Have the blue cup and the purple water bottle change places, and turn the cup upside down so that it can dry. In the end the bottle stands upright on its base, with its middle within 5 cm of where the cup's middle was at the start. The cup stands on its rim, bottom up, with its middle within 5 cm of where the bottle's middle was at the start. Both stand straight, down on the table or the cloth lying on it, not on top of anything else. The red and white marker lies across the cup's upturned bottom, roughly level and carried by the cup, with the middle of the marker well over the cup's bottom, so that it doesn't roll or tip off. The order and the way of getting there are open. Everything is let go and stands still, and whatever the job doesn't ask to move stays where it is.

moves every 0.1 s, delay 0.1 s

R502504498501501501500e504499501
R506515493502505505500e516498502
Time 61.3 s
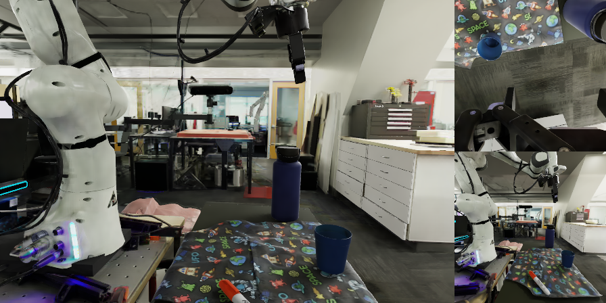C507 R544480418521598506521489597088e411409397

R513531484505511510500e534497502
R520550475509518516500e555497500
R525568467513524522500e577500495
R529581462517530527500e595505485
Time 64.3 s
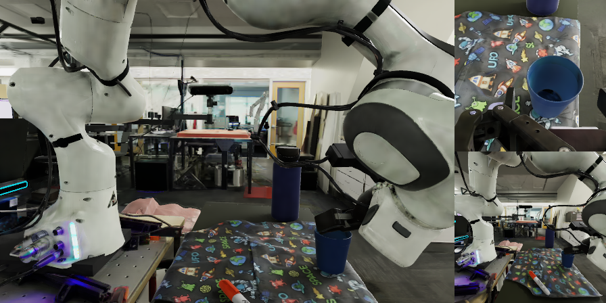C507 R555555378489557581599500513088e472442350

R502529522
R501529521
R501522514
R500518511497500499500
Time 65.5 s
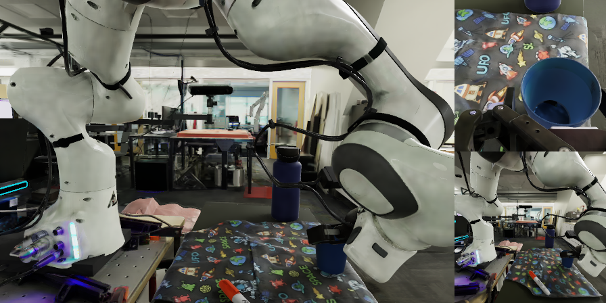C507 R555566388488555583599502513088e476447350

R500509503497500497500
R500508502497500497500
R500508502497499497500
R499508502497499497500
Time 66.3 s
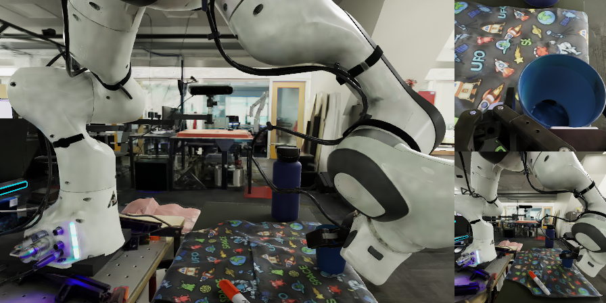C507 R556569390490557582599500513088e477447350

R498498497
R498498497
R498498498
hold
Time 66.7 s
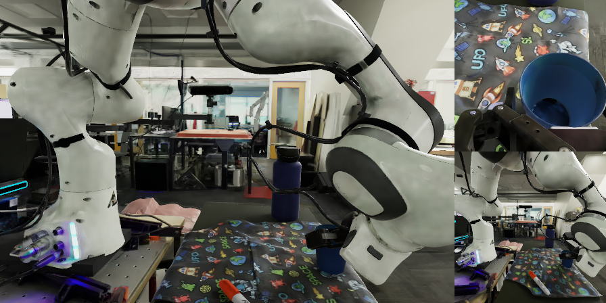C507 R555569389490558581599500513088e477447351

hold
hold
hold
hold
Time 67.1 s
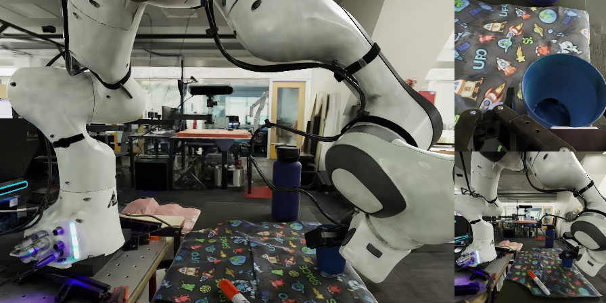C507 R555568389490558581599500513088e476446351

hold
R501500500501500501460
R501499500501500501460
R501499500501500501460
R501499500501500501460
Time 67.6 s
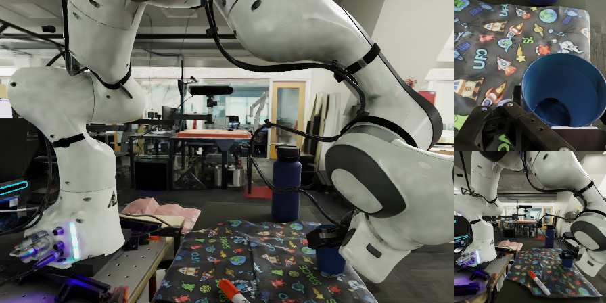C507 R555568389490558581599500513073e476446351

R499489501501500501460
R498479502500500501460
R487473506494500500460
R476470510487500499490
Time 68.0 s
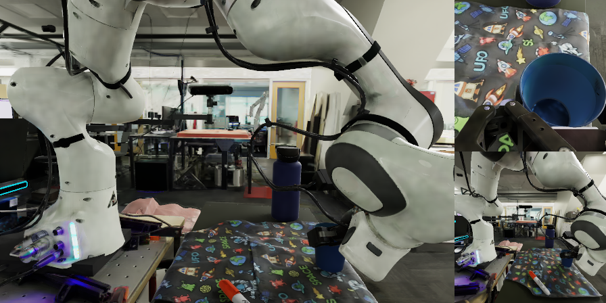C507 R555567390490558581599500513071e475444352

R464475516479501499490
R457483519473502499490
R453491519470503499490
R452496517469503499490
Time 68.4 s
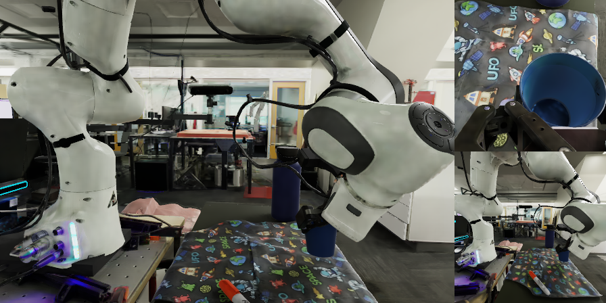C507 R549561393491570571599500513071e469432361

R455499513469503499490
R458500510469503498490
R461502507468502498490
R463502505468502498490
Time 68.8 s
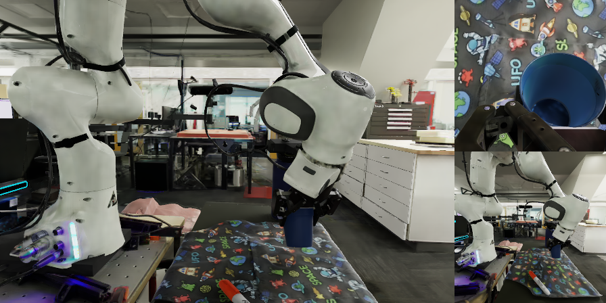C507 R538561399494587549599501511071e460420377

R466503504468501498490
R468502504468501497490
R471502504469501496490
R473502505470501496490
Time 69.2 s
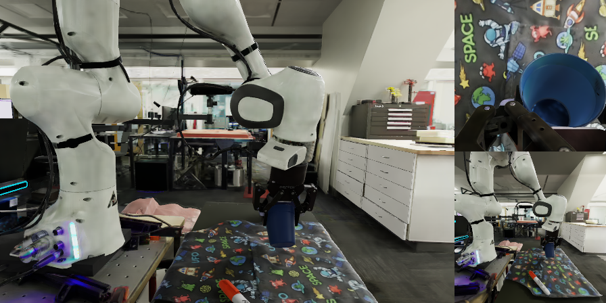C507 R529563400495598521600503509071e452414388

R476503504471501495490
R479504504471501495490
R482507503472501495490
R484508503473501495490
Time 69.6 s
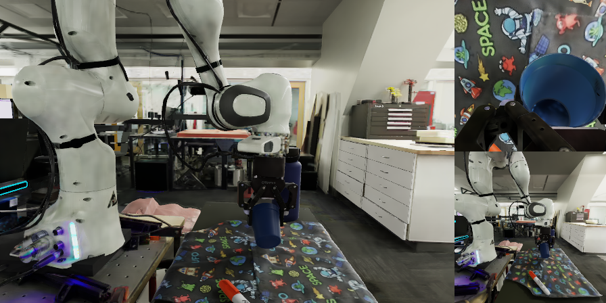C507 R522565401496600494600504508071e447413393

R487511502473501495490
R491513503474501496490
R498511504481501497490
R505513506488500497490
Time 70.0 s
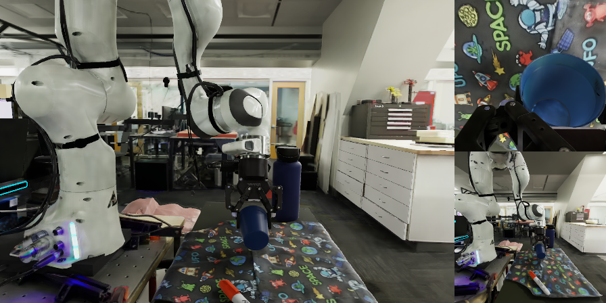C507 R514567401500593464600502505071e449413396

R509513505493499498490
R510514504494499498490
R509515504495499499490
R509515505496498499490
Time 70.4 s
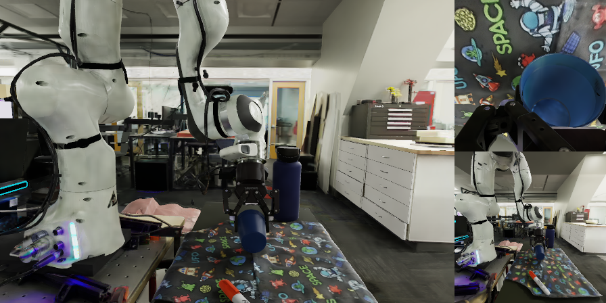C507 R514569401501590457600501504071e453415396

R508515506496498499490
R508514506497498499490
R508511506497498499490
R509508506498498499490
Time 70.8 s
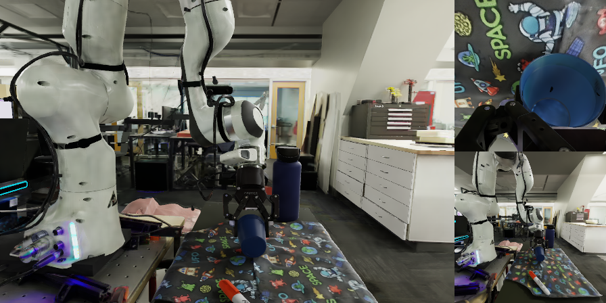C507 R514573401500588453600502504071e458417395

R509506506
R509504506499498498490
R508504506499498498490
R508504506500497498490
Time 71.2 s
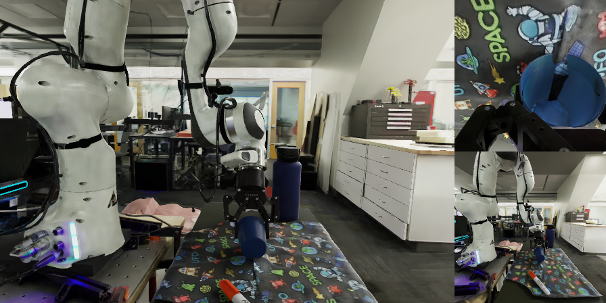C507 R514573401500588452600502503071e460418395

R506504505
R504503504
R502502503
R501501502
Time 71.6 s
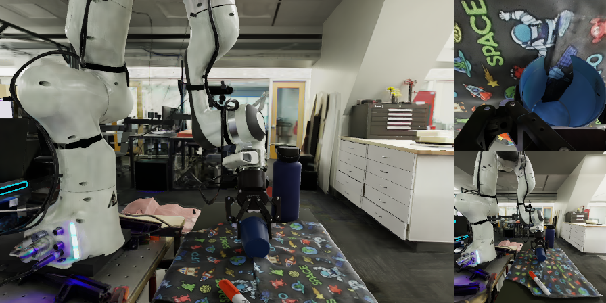C507 R516574402502588452600501505071e461419395

hold
hold
hold
hold
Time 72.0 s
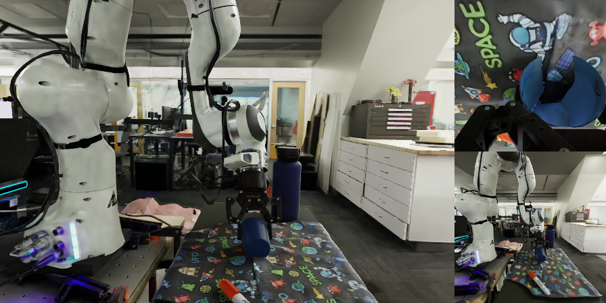C507 R516575402502588452600501506071e462419395

hold
hold
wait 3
R499498499500501500517
R499498499500500500517
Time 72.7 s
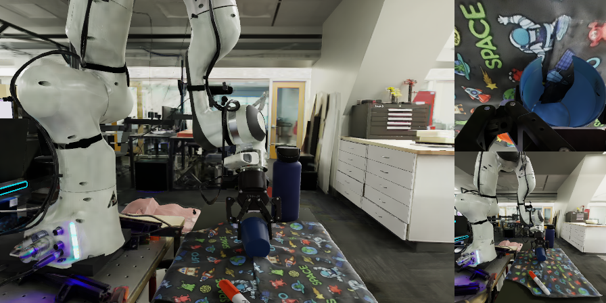C507 R516575402502588452600500506071e462419395

R499497499500500500517
R499496500500500500510
R499486500
R498477501
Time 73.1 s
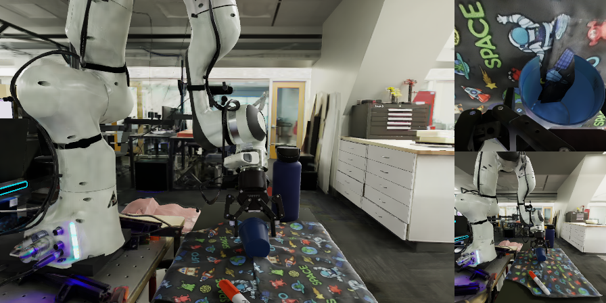C507 R516574402503588452600500506088e461418395

R497460506502496502500
R495446510503492503500
R495435516504488504500
R496429519505485504500
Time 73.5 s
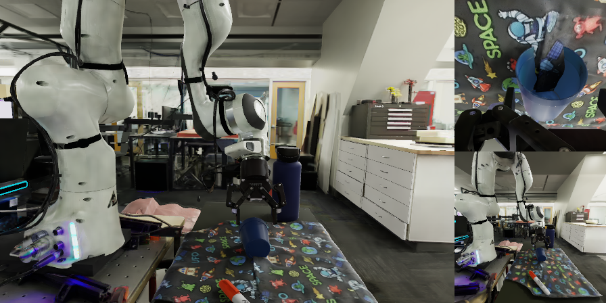C507 R518566406502589455600501508088e452415397

R497427522506483504500
R498428524506482504500
R499430528506481504500
R501433532507480505500
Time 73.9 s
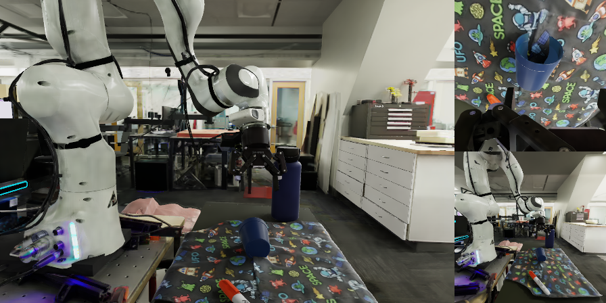C507 R519546413506592461597504523088e431410403

R506436536509480506500
R511438539510480507500
R516443542511479508500
R519447544511479509500
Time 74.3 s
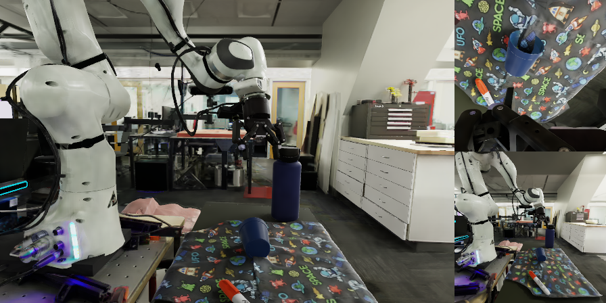C507 R522527422510594468591504541088e417410405

R523455546512479510500
R527462548512479511500
R530476548512479511500
R532488548511480511500
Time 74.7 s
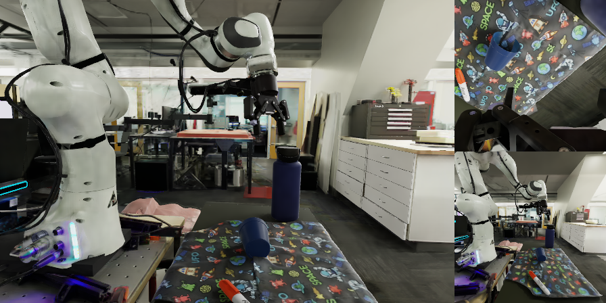C507 R529512434512597478581504558088e417409404

R526498540510485510500
R525508540510485511500
R524512539510485511500
R522513538509485510500
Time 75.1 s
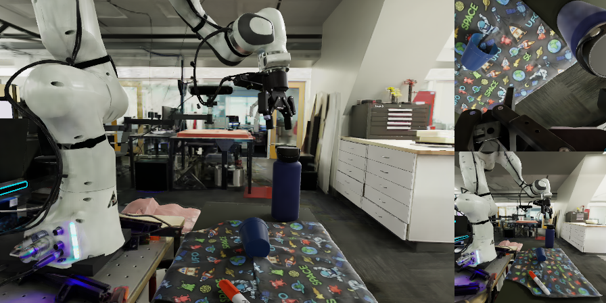C507 R537510443510599486571503570088e427409403

R516511530508489508500
R514509528507490507500
R512507527507491506500
R511506527507491506500
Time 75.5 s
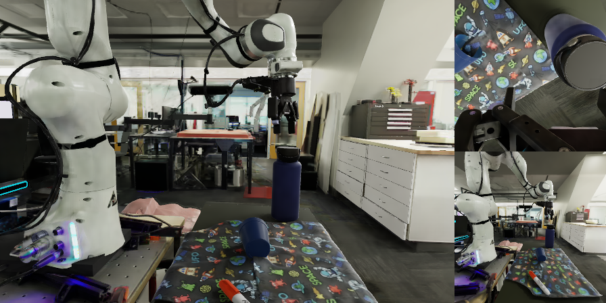C507 R542513449506599490564503577088e436410403

R510505525507491506500
R508505523506492505500
R507505521506493505500
R506505520505494505500
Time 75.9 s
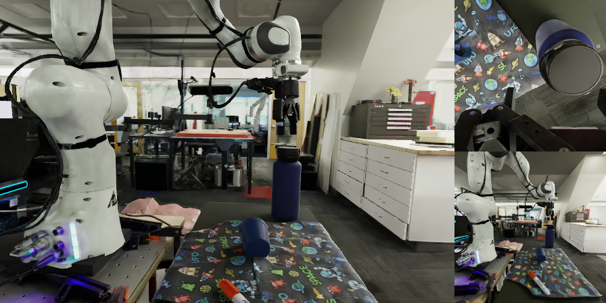C507 R545515454504600494558502581088e441411403

R505504520505494505500
R505504519505494505500
R504504517505495504500
R502503514504496504500
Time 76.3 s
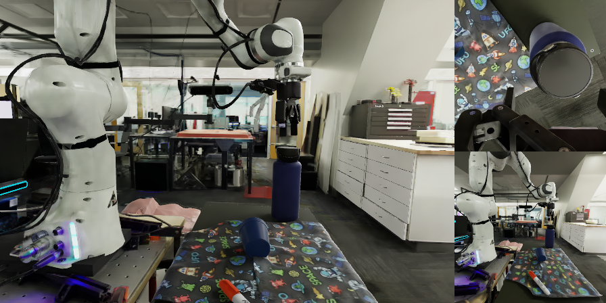C507 R547516457503600496555502583088e444412403

R501502512504497504500
R500501511504497504500
R499501510503497503500
R499501510503497503500
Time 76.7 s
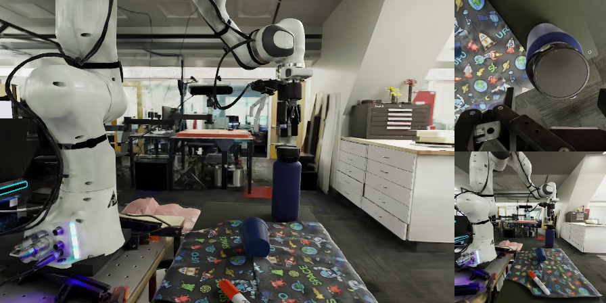C507 R547516458503600497554501584088e446413403

R499501508503498503500
R500501504502499503500
hold
hold
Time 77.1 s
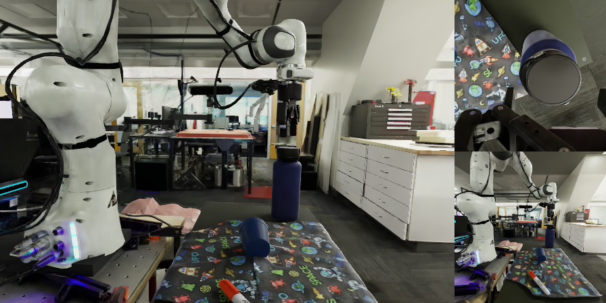C507 R547516460500600500553500585088e447413403

hold
hold
hold
hold
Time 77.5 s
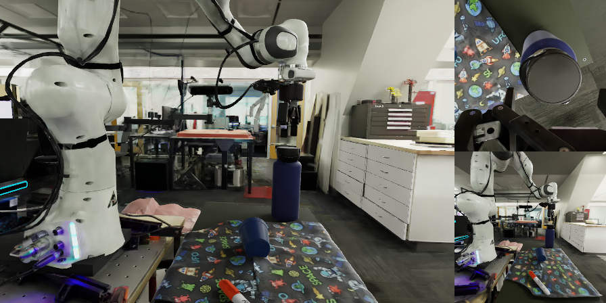C507 R547516460499600500552500585088e448413403

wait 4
R498509501
R498517503
R497522504
R499525503
R501524502
R503521501500501497500
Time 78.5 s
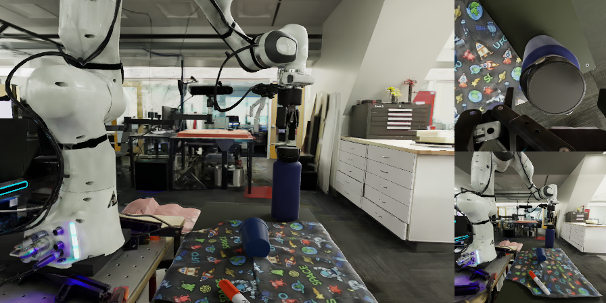C507 R546521461497600500552502585088e449414403

R504518501499501497500
R504517500499501496500
R504516500499501496500
R504516499499501496500
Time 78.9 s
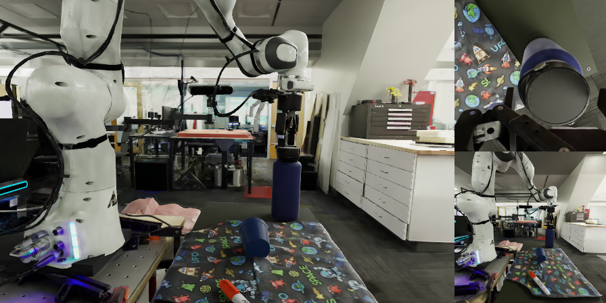C507 R546524461496600501552501586088e451415403

R505514499498501496500
R505511499498501496500
R505509499498501496500
R505507499498502496500
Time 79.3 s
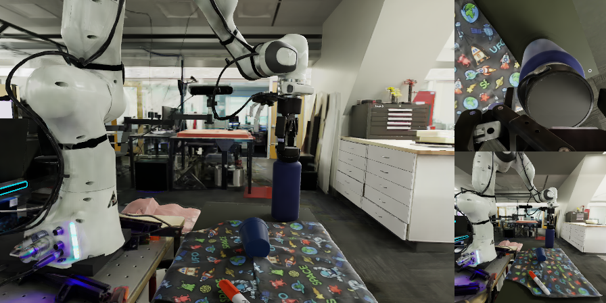C507 R545527461496600501552501586088e452415403

R505506499498502496500
R505506499498501496500
R503506499499501496500
R501504500
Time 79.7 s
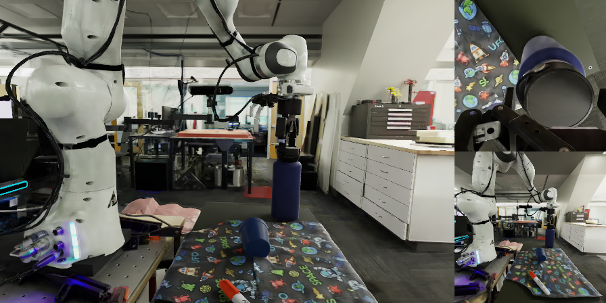C507 R546528461498600500552501585088e452415403

R500502499
hold
hold
R500498500
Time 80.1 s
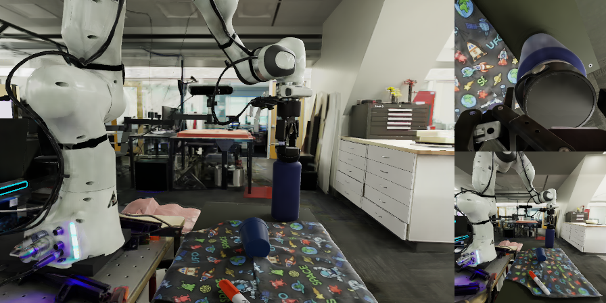C507 R547529461500600500553500585088e453415403

R500498500
R499498500
R499498500
R499498499
R500498499
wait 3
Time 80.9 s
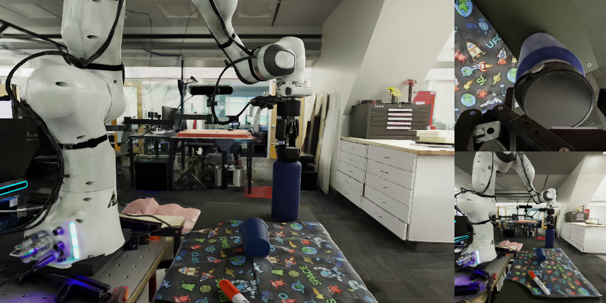C507 R547528461501600500553500585088e452415403

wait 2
R499500499500500501460
R499500499500500501460
R499499499500500501460
R499499500500500501460
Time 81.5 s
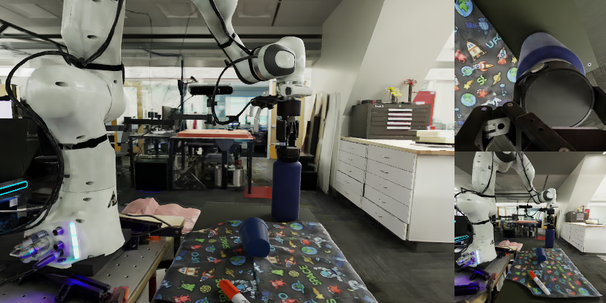C507 R547528461501600500553500585073e452415403

R499490498500500501460
R499481496500500501460
R500473484500504501460
R503466473500508500490
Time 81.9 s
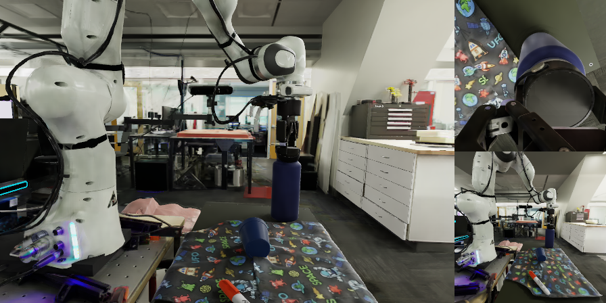C507 R547528460500600499553501585070e452415403

R505464464501512499490
R506465459501514499490
R504471461502514499490
R503475460502515499490
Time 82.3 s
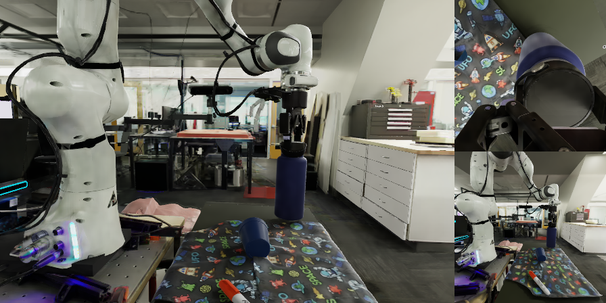C507 R548522449499600498562502579070e447413401

R502478460502515499490
R502480460502515499490
R503480459502515499490
R503480458502515499490
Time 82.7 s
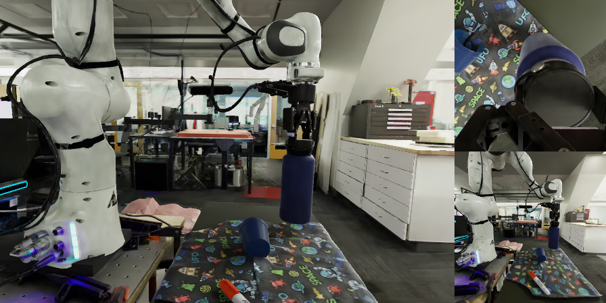C507 R549520437499600497571502570070e444412400

R504480458502515499490
R504480458503515499490
R504481458503515499490
R504482459503515498490
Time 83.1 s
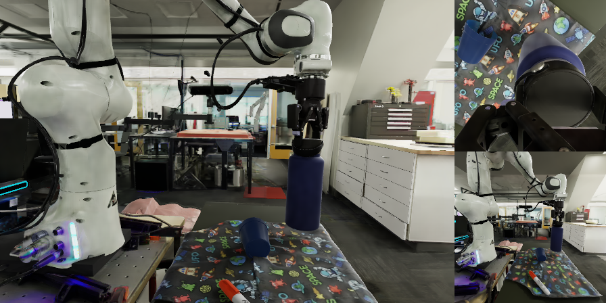C507 R551518420498600497582503558070e441411398

R504483459502514498490
R503485459502514498490
R503486462502513498490
R504490462503514498490
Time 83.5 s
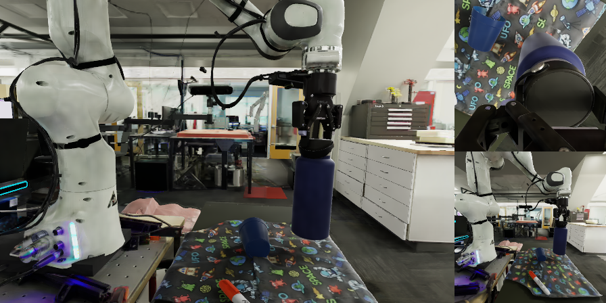C507 R552517406498600497589503546070e440411396

R505494461503514498490
R506496466503512498490
R507501472502511497490
R509505478502510497490
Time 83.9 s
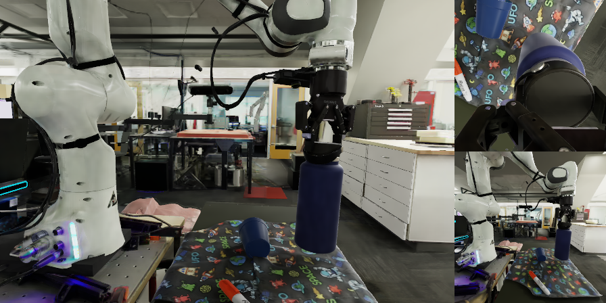C507 R551519393497600498594504534070e440410394

R511507484502509497490
R512506487502507497490
R513506492502505496490
R514505496502504496490
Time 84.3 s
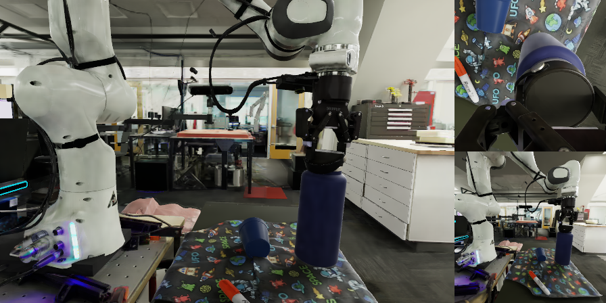C507 R550523387496600498596504527070e441411393

R513504499501503496490
R512503501501502496490
R512502501501502497490
R512502500501502497490
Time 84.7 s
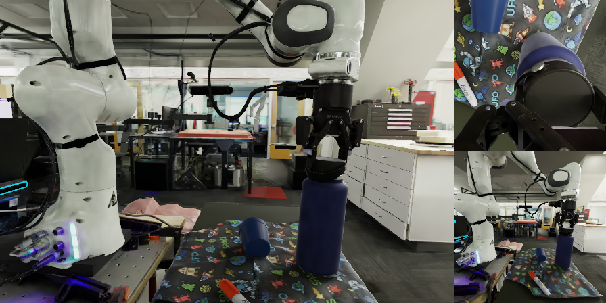C507 R550527386497600499597504524070e443411392

R513502500501501497490
R513500500501501496490
R513500500501501496490
R512500500500501497490
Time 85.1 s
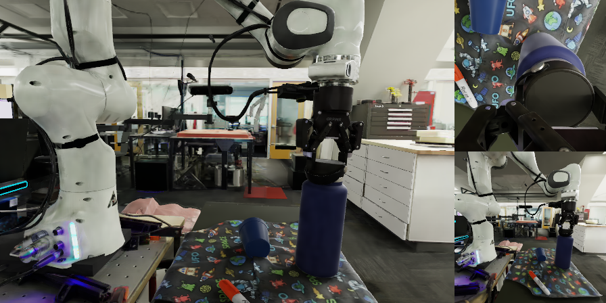C507 R550528386497600499597503524070e443411392

R512500500501501497490
R512500500501501497490
R512500500501501497490
R510500500
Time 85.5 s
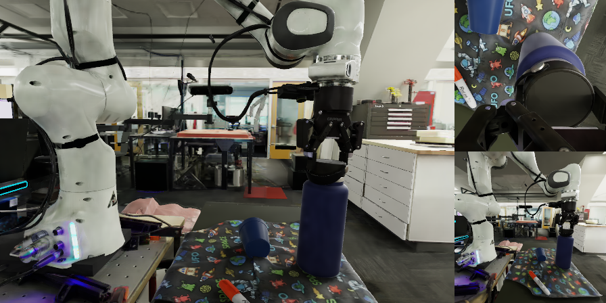C507 R551527386498600499597502523070e443411392

R508500500
R506500501
R504500502
R504499503
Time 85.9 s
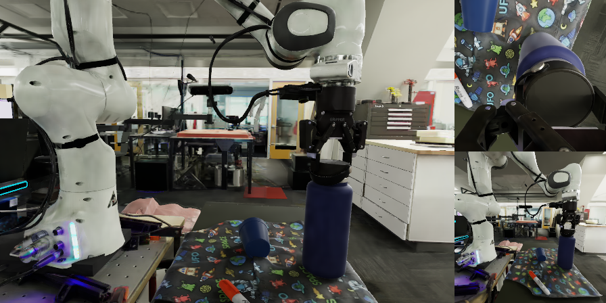C507 R553528385499600499597501522070e444411392

R503499503
R502499503
R500499503
R499499502
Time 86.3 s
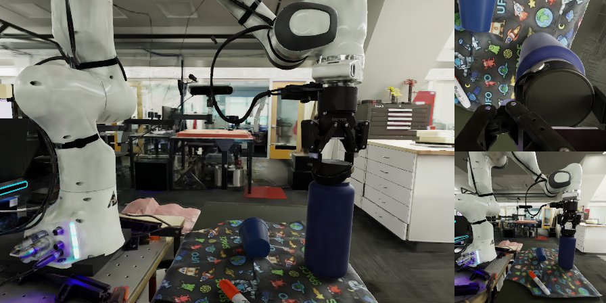C507 R554528385500600500597500523070e445412392

R499499502
R499499502
R499499502
hold
hold
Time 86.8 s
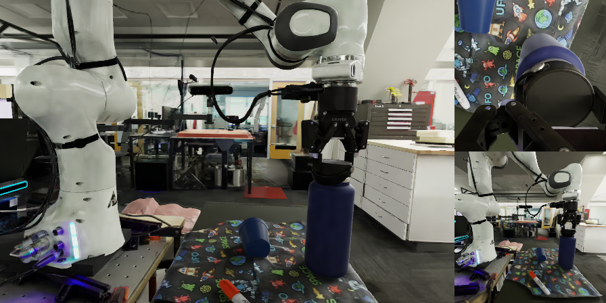C507 R554528386500600500597500522070e445412392

hold
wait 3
R498499499499499500518
R498498499499499500518
R498498499499499500518
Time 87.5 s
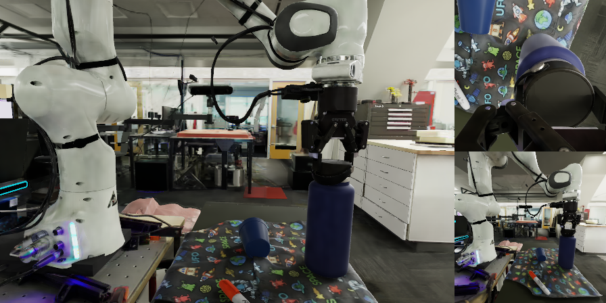C507 R554528386500600500597500522073e445412392

R498498499499500500511
R495490498
R494481498
R487467495504500502500
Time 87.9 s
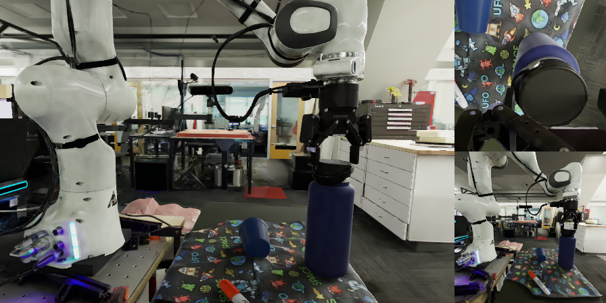C507 R555525386501600500597499523088e443411392

R479457493508501503500
R467461487511501503500
R458469482512500503500
R462482483509500502500
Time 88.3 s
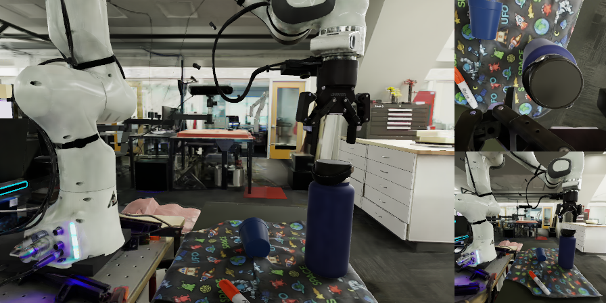C507 R551514386500600508598499520088e437410393

R456496484510500502500
R451506486511500503500
R450510486510500503500
R448515486511500502500
